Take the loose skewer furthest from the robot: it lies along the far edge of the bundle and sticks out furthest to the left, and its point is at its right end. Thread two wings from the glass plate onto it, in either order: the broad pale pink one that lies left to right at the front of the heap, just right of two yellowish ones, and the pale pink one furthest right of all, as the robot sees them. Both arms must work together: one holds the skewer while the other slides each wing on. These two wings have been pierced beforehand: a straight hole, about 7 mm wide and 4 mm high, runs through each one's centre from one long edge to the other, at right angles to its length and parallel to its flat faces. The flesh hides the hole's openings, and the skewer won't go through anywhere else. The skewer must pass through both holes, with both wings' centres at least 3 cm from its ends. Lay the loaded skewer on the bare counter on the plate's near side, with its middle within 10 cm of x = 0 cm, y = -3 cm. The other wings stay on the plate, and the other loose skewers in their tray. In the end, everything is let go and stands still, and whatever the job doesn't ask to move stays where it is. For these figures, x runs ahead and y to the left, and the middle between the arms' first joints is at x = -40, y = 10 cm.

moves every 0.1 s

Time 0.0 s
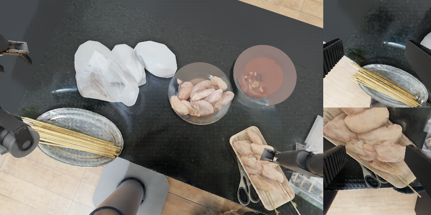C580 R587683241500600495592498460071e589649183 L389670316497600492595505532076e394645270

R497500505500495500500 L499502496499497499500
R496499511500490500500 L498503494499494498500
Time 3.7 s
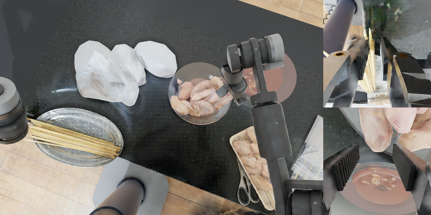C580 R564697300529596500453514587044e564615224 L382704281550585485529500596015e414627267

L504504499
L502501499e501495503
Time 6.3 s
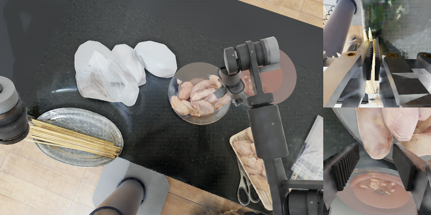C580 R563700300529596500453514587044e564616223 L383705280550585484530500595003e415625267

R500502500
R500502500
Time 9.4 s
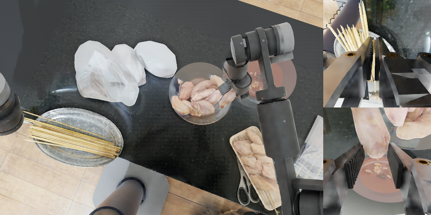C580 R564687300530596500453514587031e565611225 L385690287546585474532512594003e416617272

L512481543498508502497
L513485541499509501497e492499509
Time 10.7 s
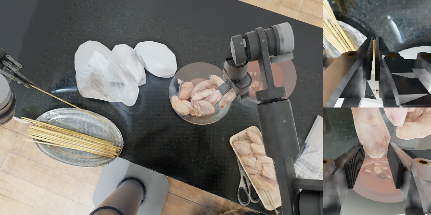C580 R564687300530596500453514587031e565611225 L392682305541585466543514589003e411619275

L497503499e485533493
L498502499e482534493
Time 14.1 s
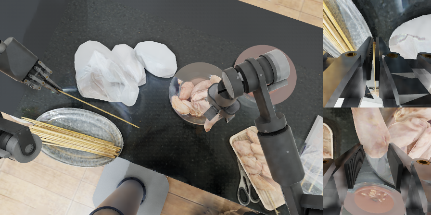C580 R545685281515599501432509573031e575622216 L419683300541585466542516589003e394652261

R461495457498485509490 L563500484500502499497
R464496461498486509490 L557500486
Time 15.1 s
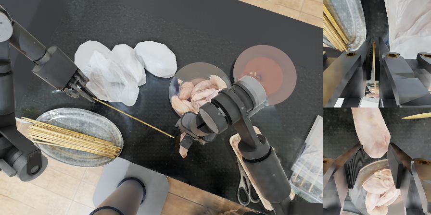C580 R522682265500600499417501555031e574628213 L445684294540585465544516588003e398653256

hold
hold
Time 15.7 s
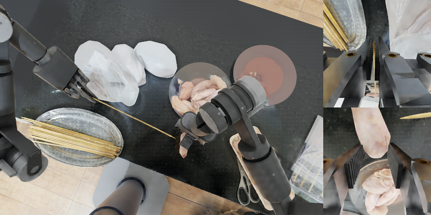C580 R522682265500600499417501555031e574628213 L445683293540584464544516588003e398653256

R497498502
R494497504500500501490
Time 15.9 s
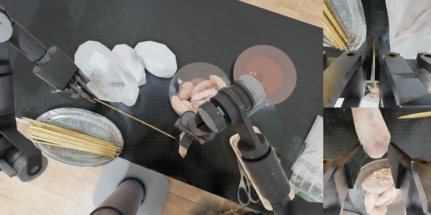C580 R522682265500600499417501555031e573628213 L445683293540584464544516588003e398653256

R491499504
R489500503
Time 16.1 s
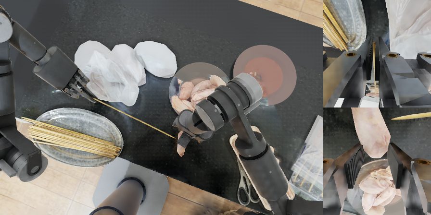C580 R520682266500600499416500555031e572628214 L445683293540584464544516588003e398653256

R488500503
R488500503
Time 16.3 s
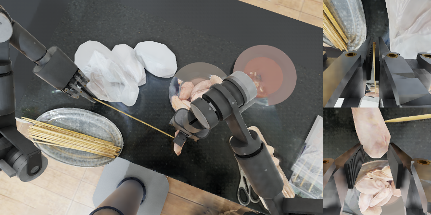C580 R517682267499600499416500555031e570628215 L445683293540584464544516588003e398653256

R487500504
R485500505
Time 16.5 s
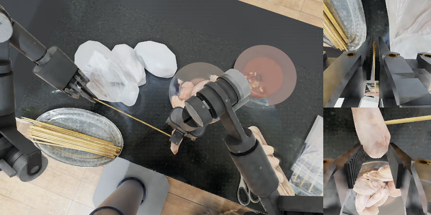C580 R515682268499600499416500555031e567628216 L445683293540584464544516588003e398653256

R484499507
R483499508
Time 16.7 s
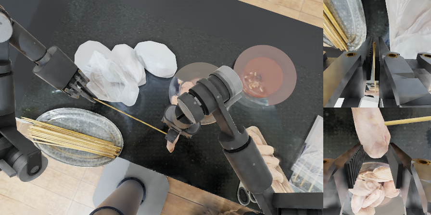C580 R511682270500600499416500555031e564627218 L445683293540584464544516588003e398653256

R477499510500502500490
R471499512500503500490
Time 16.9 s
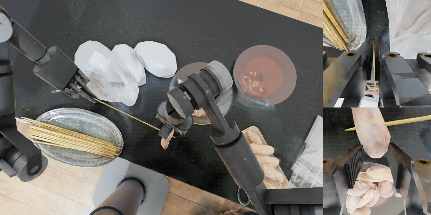C580 R507682272500600499418500557031e560626220 L445683293540584464544517588003e398653256

R469499513500503500490
R468499514500503500490
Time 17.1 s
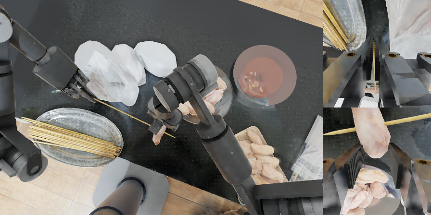C580 R500682275500600499419500559031e553624222 L445683293540584464544517588003e398653256

R467499514500503501490
R468498514500504501490
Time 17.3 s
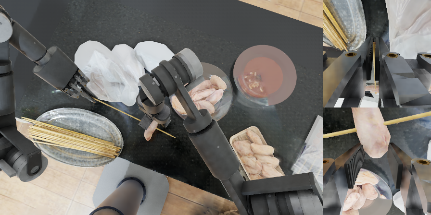C580 R494682279500600499421500561031e547623224 L445683294540585464544517588003e398653256

R476498510
R483498506
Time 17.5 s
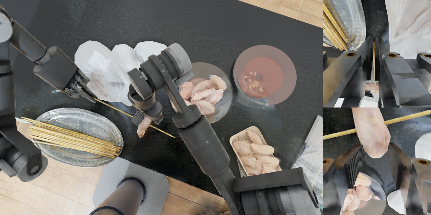C580 R490682280499600499422500562031e543621225 L445683294540584465544516588003e398653256

R491499503
R497499501e500494502
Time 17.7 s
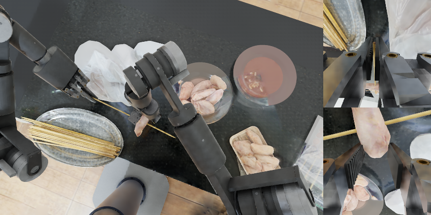C580 R488681281499600499422500562030e542620226 L445683294540584465544516588003e398653256

Re502496502
hold
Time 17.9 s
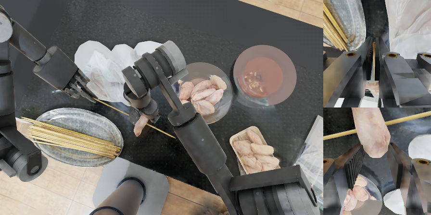C580 R488681281499600499421500562030e542619226 L445683294540584464544516588003e398653256

hold
hold
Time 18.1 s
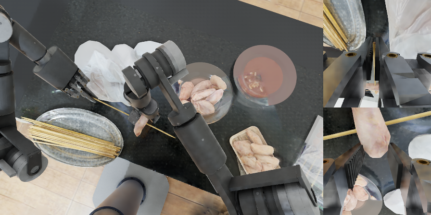C580 R488681281499600499421500562030e542619226 L445683294540584465544516588003e398653256

R500500499500501500518
R500500499500501500518
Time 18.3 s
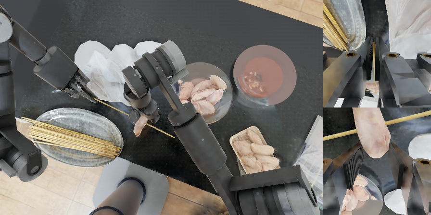C580 R488681281499600499422500563037e542619226 L445683294540584465544516588003e398653256

R500501500500500500515
R500500500500500500506
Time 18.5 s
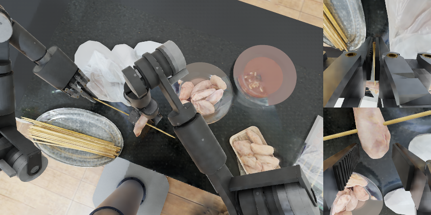C580 R488681281499600499422500563043e542619226 L445683294540584465544516588003e398653256

hold
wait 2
R500493499
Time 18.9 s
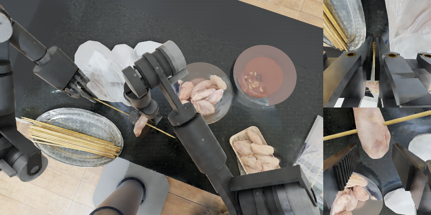C580 R488681281499600499422500563043e542619226 L445683294540584465544516588003e398653256

R499485499500499501500
R508481502500503501500
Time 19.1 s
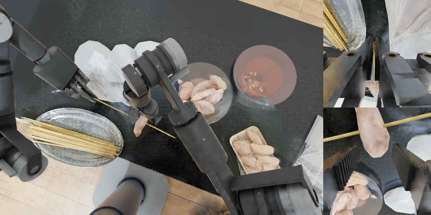C580 R488678281499600499422500563043e542618227 L445683294540584465544516588003e398653256

R518481504500509499500
R535496506501524498500
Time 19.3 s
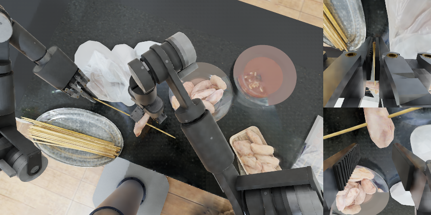C580 R493675282499600499431500572043e545617227 L445683294540584465544516588003e398653256

R548510507502538498500
R556517507502542498516
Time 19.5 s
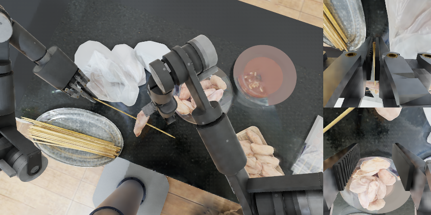C580 R504677283501600501456500590045e551620225 L445683294540584465544516588003e398653256

R559519508502543497516e531514488
R560519508502544498512e528512488
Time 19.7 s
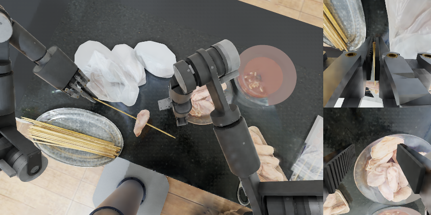C580 R516681285504600501489499599054e557623222 L445683294540584465544516588003e398653256

R561518509502544498505
R552517506501538498500
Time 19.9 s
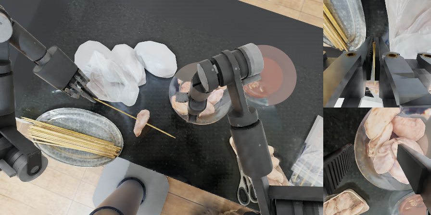C580 R528684287506600502521497598055e561626220 L445683294540584465544516588003e398653256

R545516504500532498500
R531511503500522499500
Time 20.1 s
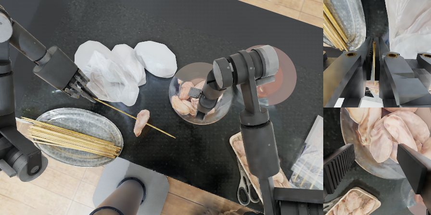C580 R537687288508600501541496591055e563627219 L445683294540584465544516588003e398653256

R518506501500513500500
R508502500500506500500
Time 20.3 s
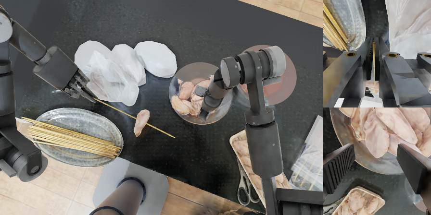C580 R539688288508600500548496588055e564627218 L445683294540584465544516588003e398653256

R502501500
hold
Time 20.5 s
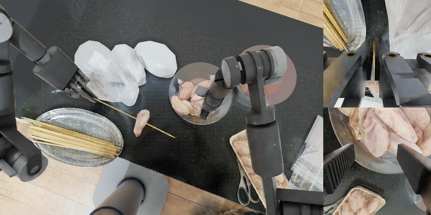C580 R540688288508600500549496587055e564627218 L445683294540584465544516588003e398653256

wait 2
R500505499500499495494
R499511498500499491494
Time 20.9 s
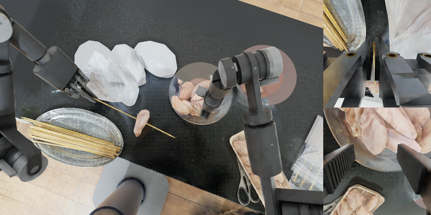C580 R541689288513599500549493587054e563628218 L445683294540584465544516588003e398653256

R499515497501499488495
R501518497501499485500
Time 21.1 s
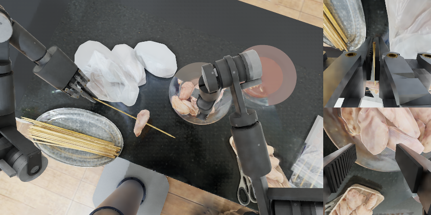C580 R542693288523597501548488587051e560629218 L445683294540584465544516588003e398653256

R502517497500498491500
R503514498
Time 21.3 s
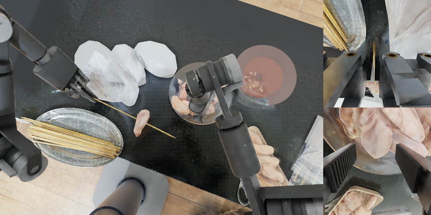C580 R541696288528596502546485588051e558630218 L445683294540584465544516588003e398653256

R505512499
R504511499
